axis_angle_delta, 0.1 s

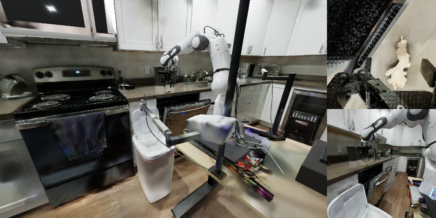R 662 -19 70, 3 -3 -100, 90 43 1, 72. Camera -461 827 323, 77 -54 -34, -58 -82 0

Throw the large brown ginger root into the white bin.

position: 1.3 -1.5 0.3; rotation: 0.78 0.51 0.37 2.8; gripper: 7.2
